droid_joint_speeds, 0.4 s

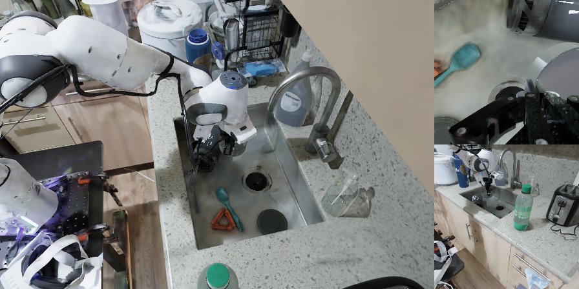R joints -1 34 2 -101 4 137 24, 673 19 5, 3 8 -100, 46 88 8, 5. Camera 472 -564 822, 16 60 -79, 97 -25 0

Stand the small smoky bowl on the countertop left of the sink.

[0.18, -0.34, 0.16, -0.37, -0.05, 0.02, 0.04, 1.00]
